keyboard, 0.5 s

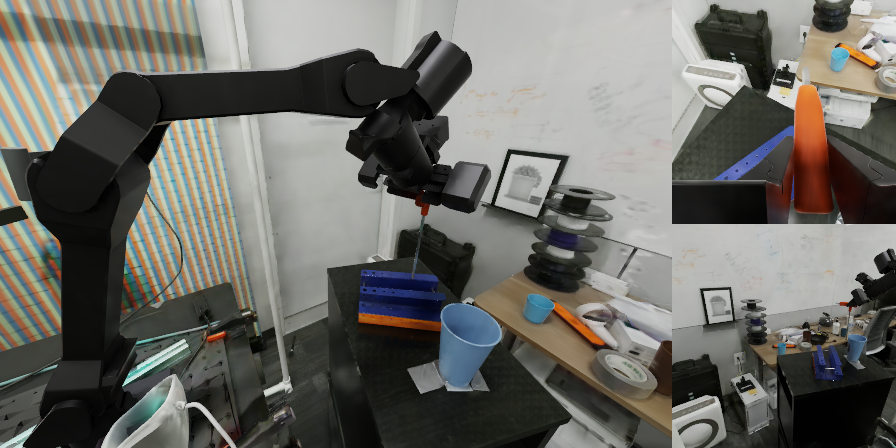R 156 133 392, 55 64 54, 70 1 -72, 15. Camera 453, 0 42 91, 100 1 0

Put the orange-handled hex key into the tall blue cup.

> d71 s83 e11 x15
